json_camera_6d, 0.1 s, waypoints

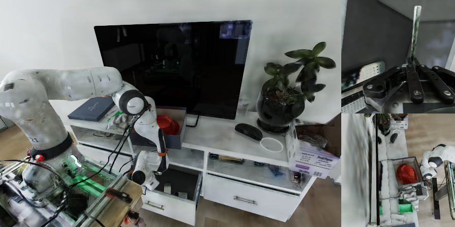R -130 415 1145, 7 28 96, 1 -96 28, 7. Camera 1190, -7 -84 -55
{"arm": {"position": [-0.130, 0.415, 1.145], "rotation": [-0.997, 0.009, 0.071, 0.011, -0.961, 0.276], "gripper": 0.007}}

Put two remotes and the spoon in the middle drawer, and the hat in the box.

{"arm": {"position": [-0.128, 0.411, 1.142], "rotation": [-0.997, 0.003, 0.072, 0.017, -0.959, 0.283], "gripper": 0.000}}
